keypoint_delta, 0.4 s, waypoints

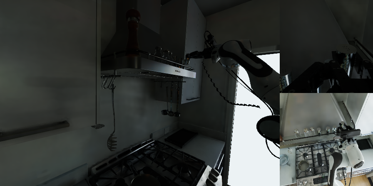R 368 -221 887, -71 3 70, 70 0 71, 32. Camera 691, 0 8 100, 100 -3 0

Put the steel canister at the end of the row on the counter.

R572500443522501523477501477
